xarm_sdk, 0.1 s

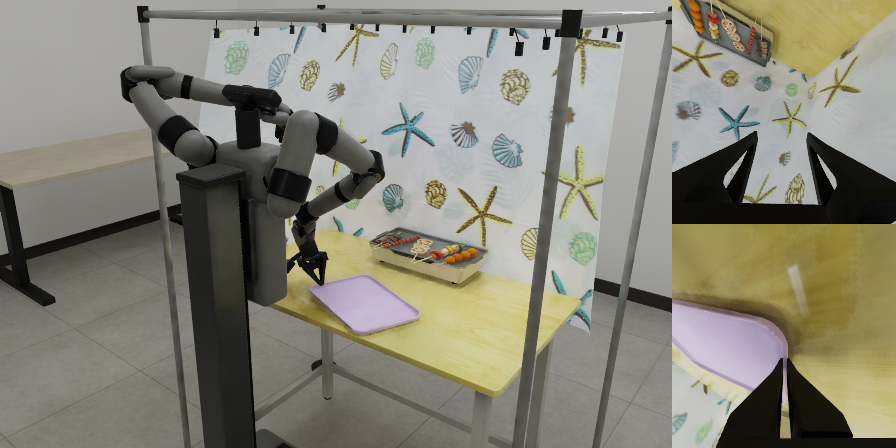R 284 31 29, 7 -38 -92, 34 88 -34, 4. L 308 112 465, 75 13 -65, -35 91 -23, 60. Camera -1026 -1118 858, 72 60 -34, 64 -77 0
right.set_servo_cartesian([283.8, 30.7, 28.8, -159.9, 10.9, 163.1])
right.set_gripper_position(38)
left.set_servo_cartesian([308.1, 111.8, 464.7, -160.8, 46.3, -144.6])
left.set_gripper_position(564)

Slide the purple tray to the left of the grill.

right.set_servo_cartesian([263.6, 57.9, 31.0, -159.9, 10.9, 173.0])
right.set_gripper_position(0)
left.set_servo_cartesian([308.1, 111.8, 464.7, -160.8, 46.4, -144.6])
left.set_gripper_position(570)
